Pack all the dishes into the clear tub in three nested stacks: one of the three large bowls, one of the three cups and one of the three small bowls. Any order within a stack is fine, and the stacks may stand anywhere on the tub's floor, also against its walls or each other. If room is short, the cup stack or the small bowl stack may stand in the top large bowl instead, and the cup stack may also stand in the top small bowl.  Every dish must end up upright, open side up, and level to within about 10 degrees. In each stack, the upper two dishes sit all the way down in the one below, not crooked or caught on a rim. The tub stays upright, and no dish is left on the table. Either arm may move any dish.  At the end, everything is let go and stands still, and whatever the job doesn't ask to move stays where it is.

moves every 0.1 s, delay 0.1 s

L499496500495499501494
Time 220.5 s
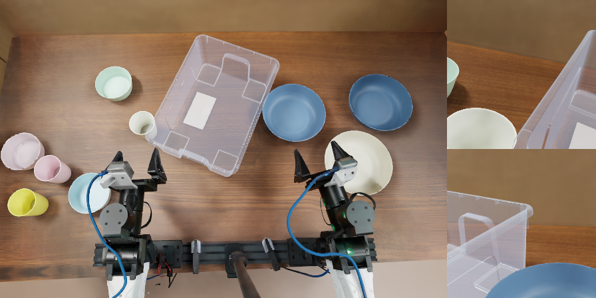C573 R555677306475500597596510525098 L444682305499508600597475503099

L499492499491499502494
L493487498485498504487
L490480496484497505490
L487483496483497506486
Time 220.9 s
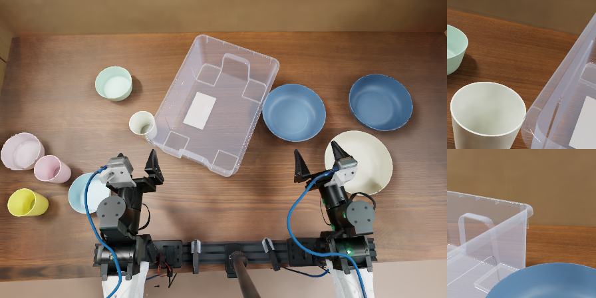C573 R555677306475500597596510525098 L443683303497527596597477510084

L484486496483497507490
L483490496482497507485
L485491496482498506490
L486492497482498505486
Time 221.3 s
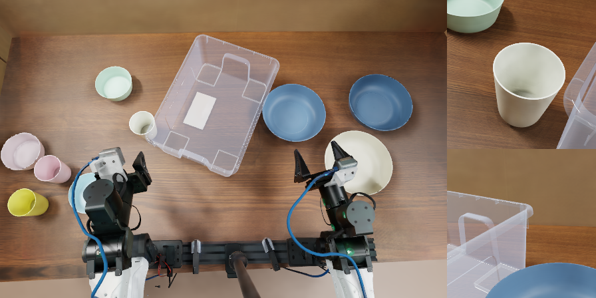C573 R555677306475500597596510525098 L437683301490551586597486520065

L485492497482497504490
L483493497482496504486
L482493498482495504490
L481494498481494504490
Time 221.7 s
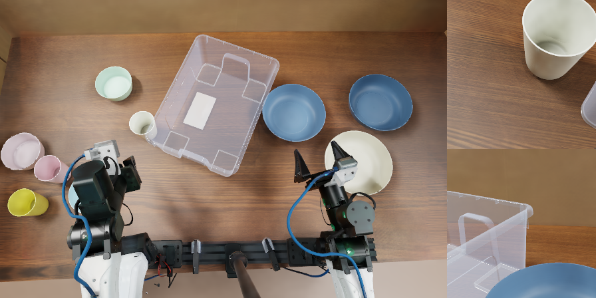C573 R555677306475500597596510525098 L433684298486571569596493526047

L480495498481493503494
L479495497482492503500
L480495497482492503500
L480495497482491502500
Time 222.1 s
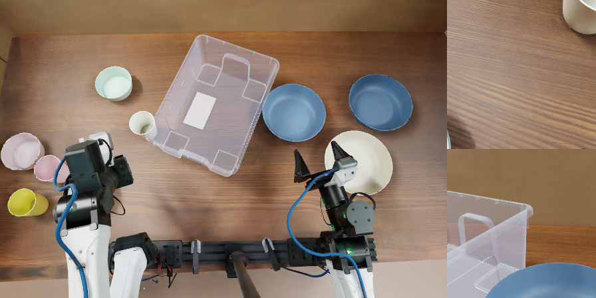C573 R555677306475500597596510525098 L429685296482586547594501534042

L480496498482491501500
L479497498482490500500
L480498498482489500500
L481498499483488500500
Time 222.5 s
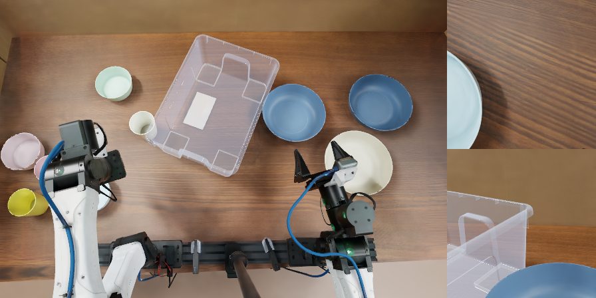C573 R555677306475500597596510525098 L424687294481595524592508539042

L482500499483488500500
L486504499484488499500
L489505501486488499500
L492504501490490500500
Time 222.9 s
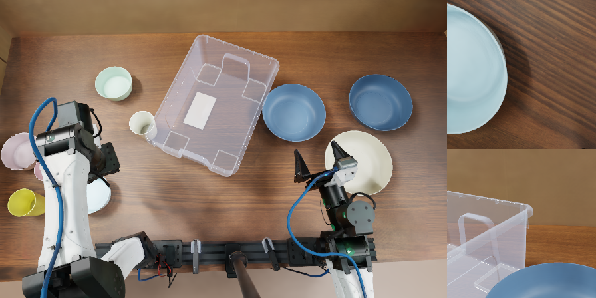C573 R555677306475500597596510525098 L421690293483599498587516546042

L493503502495493501500
L493503502498495502500
L493504501499496501500
L493506501498496501500
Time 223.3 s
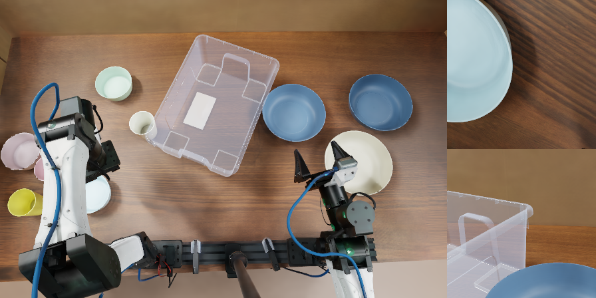C573 R555677306475500597596510525098 L420691293484598492585518549042

L494506500498497501500
L496505500498497501500
L496503499
L496503499
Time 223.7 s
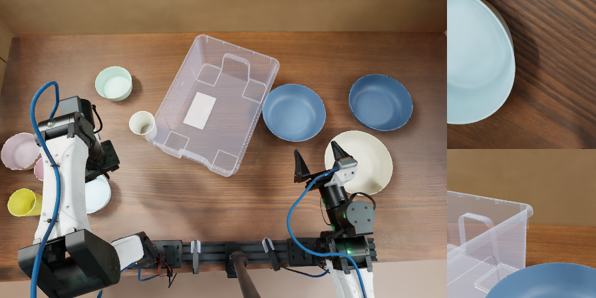C573 R555677306475500597596510525098 L419692293484598491585519550042

L497503499
L497503499
L497502499
L498501499
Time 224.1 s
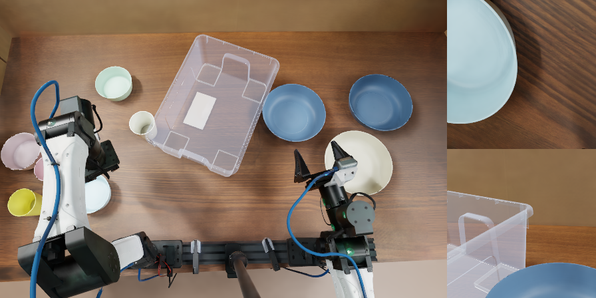C573 R555677306475500597596510525098 L419693293483598490584520550042

hold
hold
hold
L496513499
L492526499
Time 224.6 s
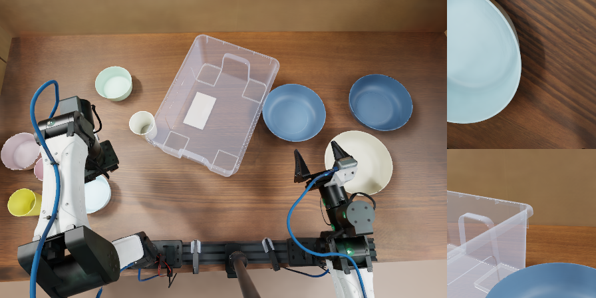C573 R555677306475500597596510525098 L418694293482598491583520552042

L491537494
L493537492498503499500
L495532492497504499500
L497524494498504499500
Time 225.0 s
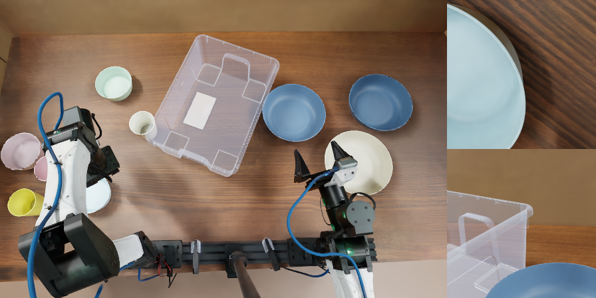C573 R555677306475500597596510525098 L415706292482598491582520554042

L498520495498503499500
L498517496498503499500
L499515496498503499500
L499512496499503499500
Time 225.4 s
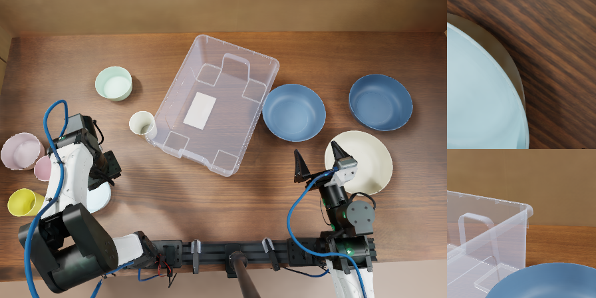C573 R555677306475500597596510525098 L414712292483598490582520553042

L500509497499503499500
L500508497499503499500
L500508498499503499500
L500509497
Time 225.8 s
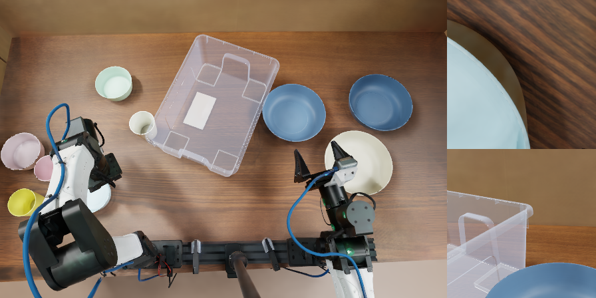C573 R555677306475500597596510525098 L413715291483598490582520553042

L500509498
L501506498
L501503498
L501501498
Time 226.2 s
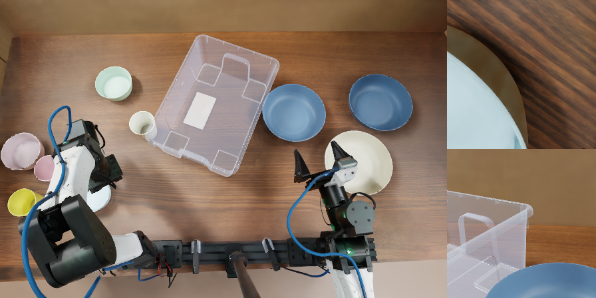C573 R555677306475500597596510525098 L413717291483598490583520553042

hold
hold
hold
hold
hold
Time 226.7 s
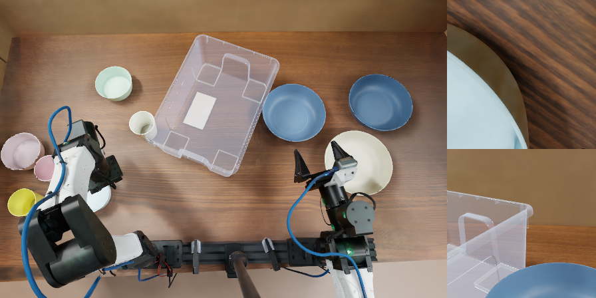C573 R555677306475500597596510525098 L413717290483598489584520551042

hold
hold
R499500501497497498500 L501500501500500500460
R498501502494494496500 L501500501500500500460
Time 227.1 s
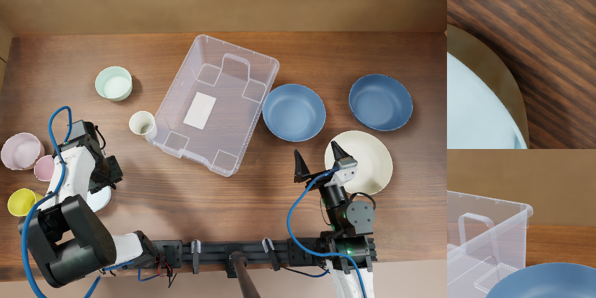C573 R555677306475501597596510525098 L413717290483598489584520551029

R495499503490489493489 L500500501500499500485
R491491502490484490489 L501501501
R487486501491480488488 L501500501
R485487500492478487493
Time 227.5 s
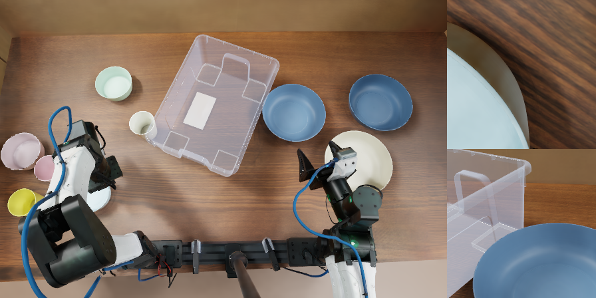C573 R557683308469523592595510530084 L413717290483598489584520551003

R485486501493477486490 L500490501
R486485502495478485493 L500479501
R488485503497479484490 L499465503
R491485504499481484493 L496454510505500502498
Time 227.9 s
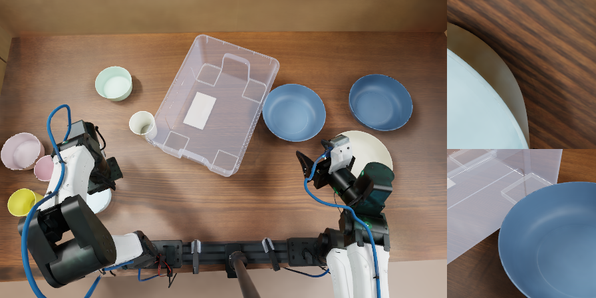C573 R553684308455543578588508546071 L414714288485598484584521549003

R494485504501484486500 L495456512507500503498
R496485505502485486493 L495455512507501503498
R496486506501485486493 L495454509505501502498
R496486507501487487500 L494457510505501502498
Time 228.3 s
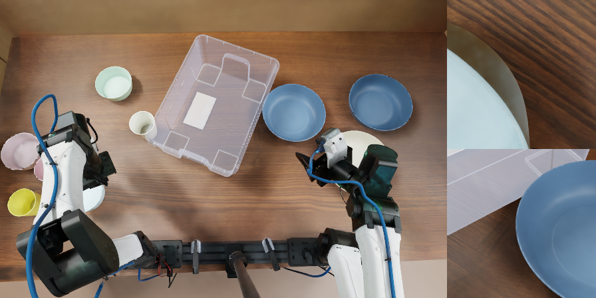C573 R552685308451555567582502558061 L413702289485598485584521550003

R496488508501487486493 L489456514506502502498
R496490507500487485493 L484456514505503502498
R498489508501488486500 L483461514504503502498
R499490508502488485492 L477471517502503501498
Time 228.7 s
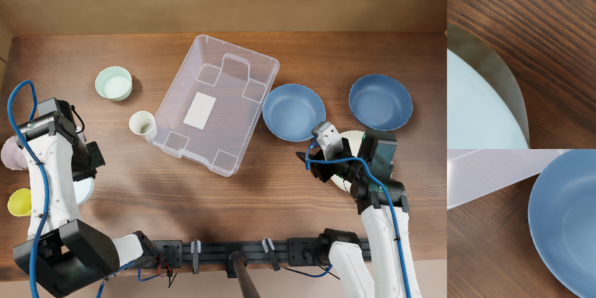C573 R551685309450566556574499567055 L410688293483598490584520550003

R498492508501487484492 L471478519501504500498
R498492508501489485500 L471483518501503500498
R499493509501489485493 L470488519501504500498
R500493509501489484493 L467492521501505500498
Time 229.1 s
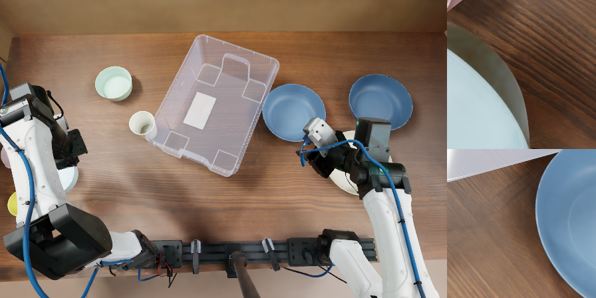C573 R550686309454575547565494575043 L401684298483598490585520549003

R500493509501490485500 L469495519501504500498
R500494509501489484500 L468498519501505500498
R500494509501489483500 L466499521501505501498
R500494509502490485500 L469499519501504501498
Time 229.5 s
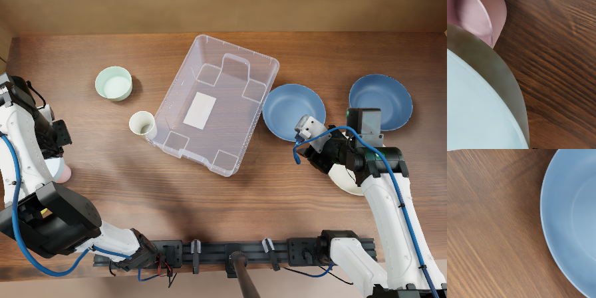C573 R549687310461584538555489582040 L390685305483598490586520547003

R501495510502490484500 L468501519501504500498
R501495509502490483500 L465500521501504500498
R500495509502491484500 L468500519501504500498
R501496509502491484500 L469502519501504500498
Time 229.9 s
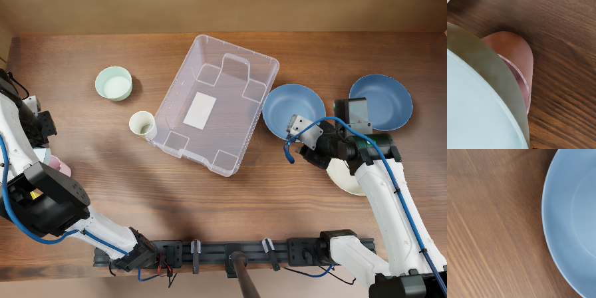C573 R549688311471590532545483588040 L379687311483598490587520546003

R501497509502490483500 L467502520501504500498
R502496508503491484500 L469502519501504501498
R503496508503491483500 L468506518501504500498
R503496508504491483500 L469507518501504500498
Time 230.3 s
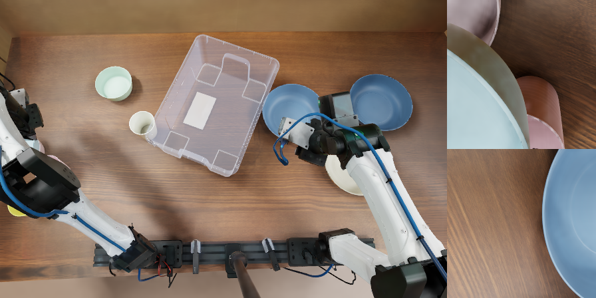C573 R549690312483594529534478592040 L369689317482598490588520543003

R503497508504492484500 L470508517501503500498
R503497508504493485500 L479513512
R503495508504493486500 L487515508501503500498
R502495508504494488500 L491513505
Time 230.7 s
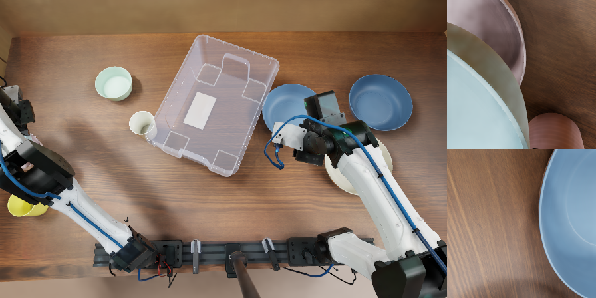C573 R549691312495596529523473594040 L362694322482598490589520542003

R502494508504495490500 L493512503
R502494507504495491500 L496514500
R501493507503496493500 L497513499
R500496508503497495500 L498513499
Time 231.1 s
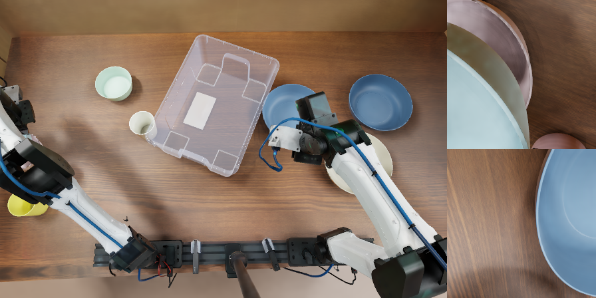C573 R550692312502596530517471594040 L360696323481598492589521541003

R499498509503497496500 L499513499
R498500509503497497500 L499514498
R498502508503497497500 L500513498
R499503506502497498500 L500508498
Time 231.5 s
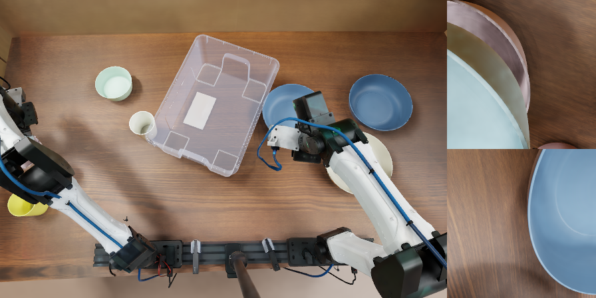C573 R550692314504595532515468594040 L360700323482598491589520541003

R499503503500497498500 L500504498
R499503500499498498500
R499502500
hold
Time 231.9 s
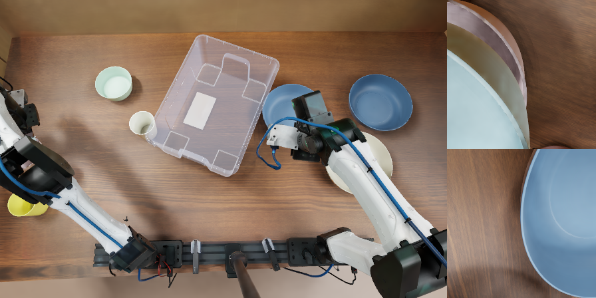C573 R550693315504595532514468594040 L360701323482598491589520541003

hold
hold
hold
hold
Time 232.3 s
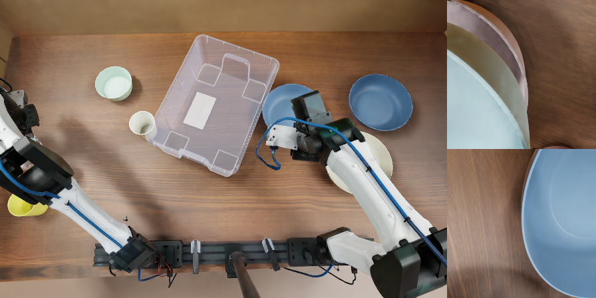C573 R550693315505595532513468594040 L360701322483598491589520541003

hold
hold
R500511506 L495511498
R499524511 L491524495
R500537513 L494526494
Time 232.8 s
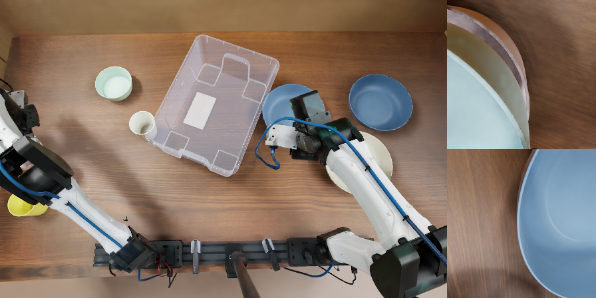C573 R549695318504594534512466593040 L358706323482598492589520541003

R503543511498500499500 L498520494
R504540510 L501514499
R506535508 L502514500
R506532507 L502515500
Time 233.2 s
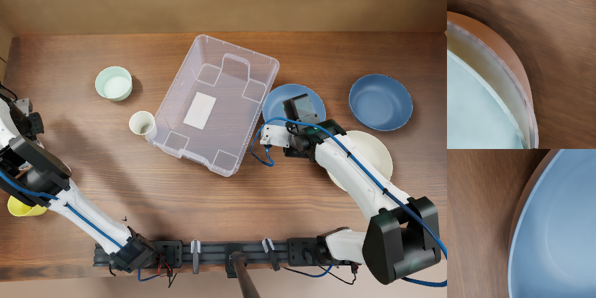C573 R548709322505594533511466593040 L357713321483598491589519541003

R506526506 L501509500
R506522504 L502504500
R505514502 L502504500
R504508500 L502505500
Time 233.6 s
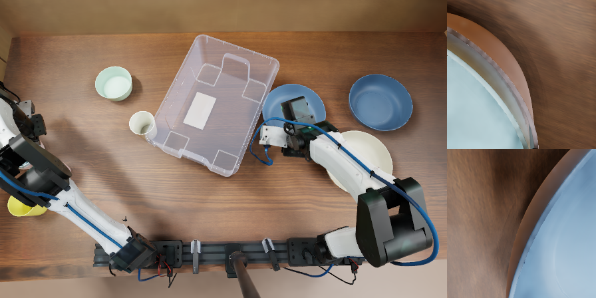C573 R549716324506594533511467594040 L357714321482598491589520541003

R504504499 L502504500
R504503499 L502504500
R504503499 L503499500
R503502499 L504494501
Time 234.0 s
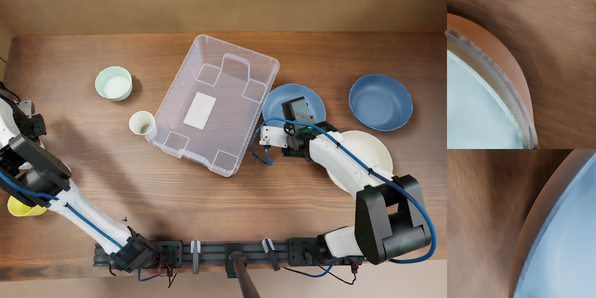C573 R549716324506594532511467594040 L357714321482598492589520541003

L505487501500501499520
L506480503500501500520
L504480505501501501537
L499481508503500503525
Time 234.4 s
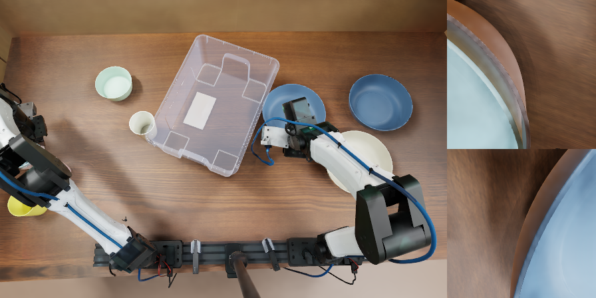C573 R550717324506594532512467594040 L359714320485598489590518540034

L497489507503500503512
L496495507503500503500
L497499505502500502500
L498499503
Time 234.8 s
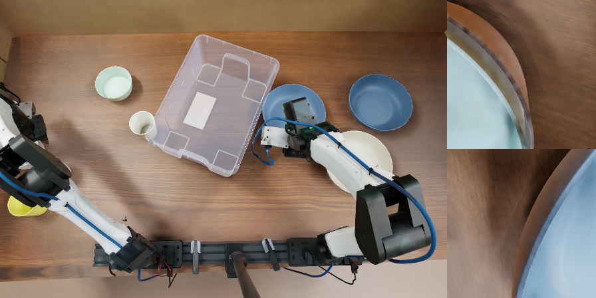C573 R550717324505595532512467594040 L358714321483598491589519541046

L499501501
L499503502
L499505501
L499506501
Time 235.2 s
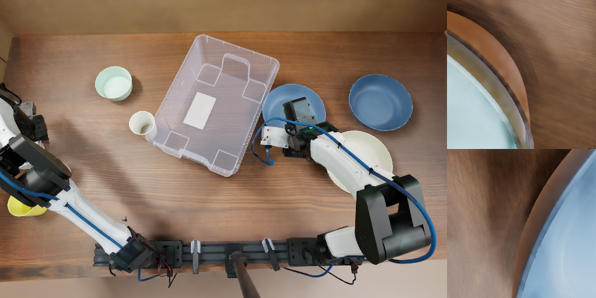C573 R550717324505595532512467594040 L358715321483598491589519541046

L498506501
L499506500
L499505500
L500504499
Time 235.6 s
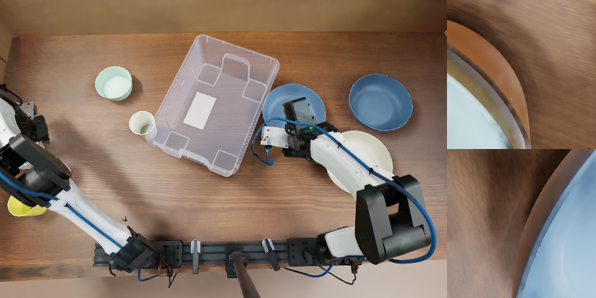C573 R550717324505595532512467594040 L357716321482598492589520540046

L499503499
L499503499
L499502500
L499502500
L499502500
hold
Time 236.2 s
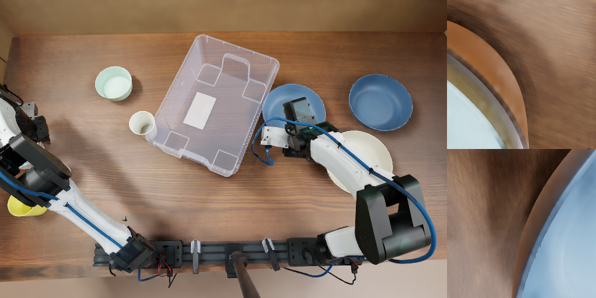C573 R550717324505595532512467594040 L358717321483598491590519540046

hold
L498497501
L498497502
L498497502
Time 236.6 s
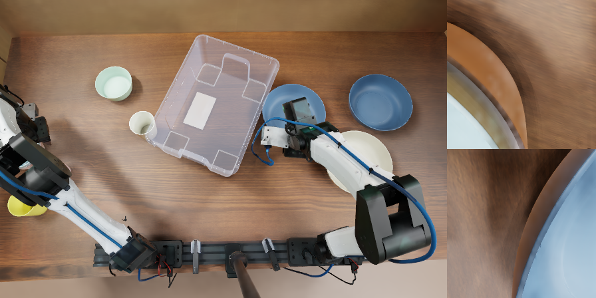C573 R550717324505595532512467594040 L357718321483598491590519540046

L499498501
hold
hold
hold
R500500500500500500460 L500500500500500500460
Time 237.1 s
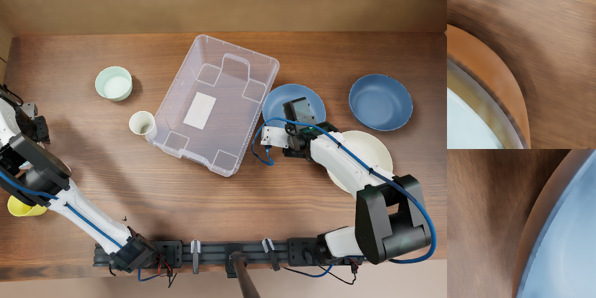C573 R550717324505595532512467594040 L357717321482598491589520540046

R500500500500500500460 L500500500500500500460
R500500500500500500486 L500500500500500500478
L500500500500500500494
L500500500500500501495
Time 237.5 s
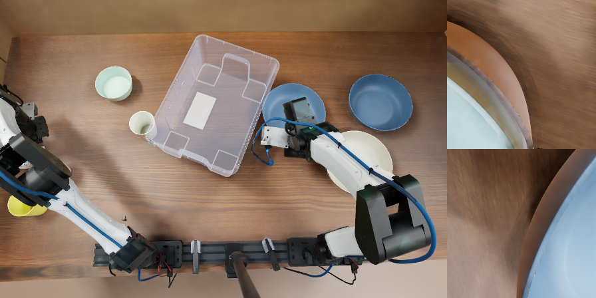C573 R550717324505595532512468594004 L357717321483598491590519540007

L500500500500500501495
R507488498 L502488500
R513476496 L503476501
R518462501 L512471511501503501495
R517453512504499501498 L519471522503505502495
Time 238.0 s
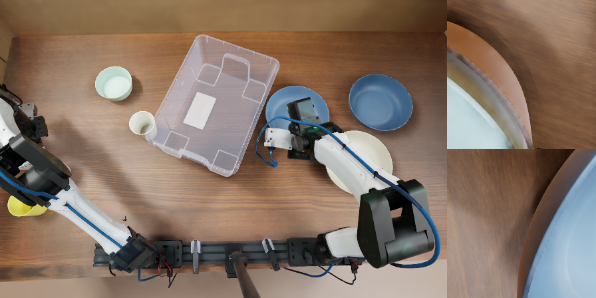C573 R555714319507596526513473596003 L358714320484598490590519540006

R513448522507498502498 L527474525503507502495
R516455526508504501498 L533473532503512503495
R520464527507510501498 L535471533504515503495
R518473523505511501498 L528470528505514504495
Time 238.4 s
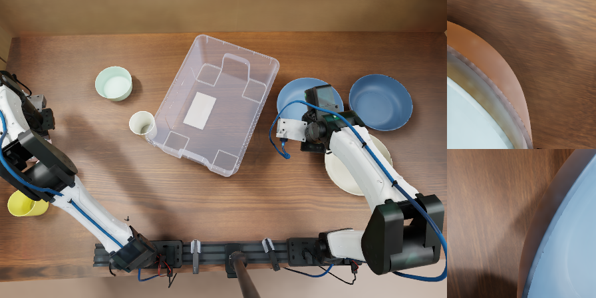C573 R561703325507595529517470594003 L367712327485598489594518530006

R520480522504515500498 L528467527505515504495
R521486521502518500498 L530464527505517504495
R519488519502517500498 L528466526506516504495
R522487520503519499498 L530465528506517503495
